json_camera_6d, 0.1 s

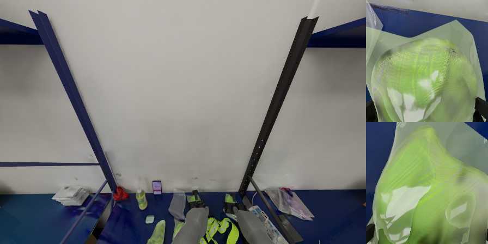R 389 693 824, 7 60 80, 99 7 -14, 88. L 99 681 840, -10 53 84, 98 -7 17, 89. Base. Camera 1008, 0 -91 -42
{"right": {"position": [0.389, 0.693, 0.824], "rotation": [0.138, -0.799, 0.585, 0.988, 0.070, -0.138], "gripper": 0.088}, "left": {"position": [0.099, 0.681, 0.840], "rotation": [-0.150, -0.847, 0.510, 0.983, -0.075, 0.165], "gripper": 0.089}, "base": [0.000, 0.000, 0.000]}

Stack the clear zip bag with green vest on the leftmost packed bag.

{"right": {"position": [0.398, 0.700, 0.836], "rotation": [0.146, -0.799, 0.584, 0.986, 0.070, -0.150], "gripper": 0.089}, "left": {"position": [0.095, 0.687, 0.854], "rotation": [-0.147, -0.847, 0.510, 0.983, -0.070, 0.167], "gripper": 0.090}, "base": [0.000, 0.000, 0.000]}
